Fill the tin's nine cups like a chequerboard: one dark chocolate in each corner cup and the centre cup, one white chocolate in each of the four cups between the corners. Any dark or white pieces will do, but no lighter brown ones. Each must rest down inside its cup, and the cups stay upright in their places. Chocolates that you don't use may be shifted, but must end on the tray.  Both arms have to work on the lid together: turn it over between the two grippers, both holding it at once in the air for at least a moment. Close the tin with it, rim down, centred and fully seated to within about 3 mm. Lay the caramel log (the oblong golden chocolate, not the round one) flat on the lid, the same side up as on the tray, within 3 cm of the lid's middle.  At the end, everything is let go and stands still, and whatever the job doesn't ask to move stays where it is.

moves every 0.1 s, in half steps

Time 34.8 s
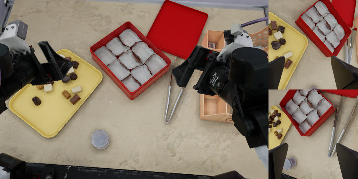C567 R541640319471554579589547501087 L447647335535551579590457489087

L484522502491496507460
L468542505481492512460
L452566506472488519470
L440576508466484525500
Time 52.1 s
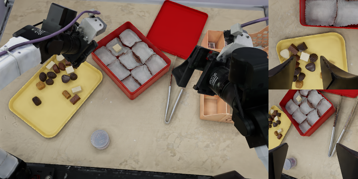C567 R541640319471554579589547501087 L455673357526583549566522428047

L442480457513510493500
L440482455513510493500
L440484455513510493500
L443486453514512495500
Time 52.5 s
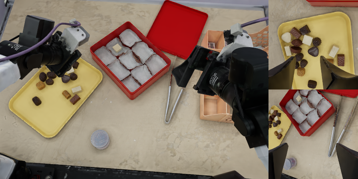C567 R541640319471554579589547501087 L444672349526582551566524429047

L443488451512512495500
L443490451512512495500
L443494449510512495500
L441498445508512495500
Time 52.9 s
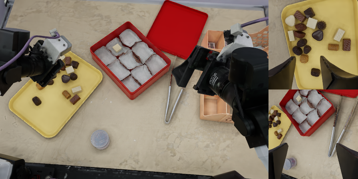C567 R541640319471554579589547501087 L434671342526580554567526430047

L440502441506514497500
L442508439504514498500
L446518437502516498500
L448528435500516496500
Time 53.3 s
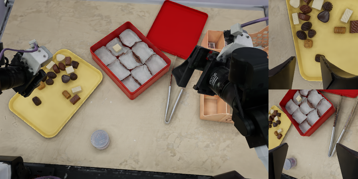C567 R541640319471554579589547501087 L420671334526578557567528432047

L452534436500518496500
L471556448495518494500
L493568465493520495500
L508576477493518493500
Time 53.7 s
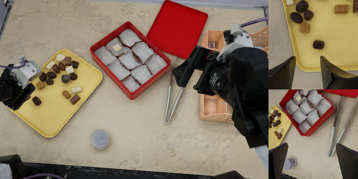C567 R541640319471554579589547501087 L413679326527580553566525429047

L509560491497516494500
L508546503497512492500
L511534509497510492500
L513532509495510492500
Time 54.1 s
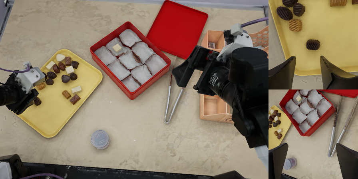C567 R541640319471554579589547501087 L413687325529583547565520426047

L513528507495508492500
L513524505497508492500
L513516505499508492500
L513514505499508492500
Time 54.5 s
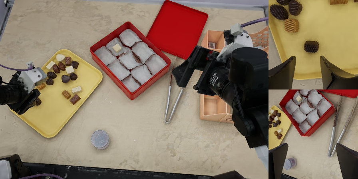C567 R541640319471554579589547501087 L413691325529585544565516425047

L512514503497508492500
L512516503495506492500
L511514505497506492500
L511504509501506492500
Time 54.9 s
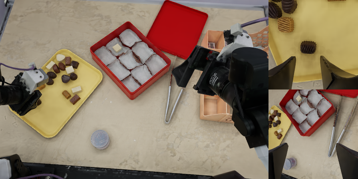C567 R541640319471554579589547501087 L413694324530587539565511425047

L511496511503506494500
L511492511505506493500
L509490511507506493500
L509490511507506493500
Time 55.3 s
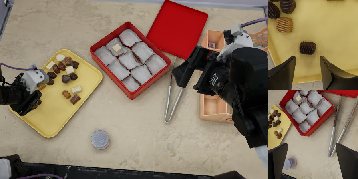C567 R541640319471554579589547501087 L413694324531587538564510424047

L509490511507506493500
L507492509506504495500
L505494508
L503496506
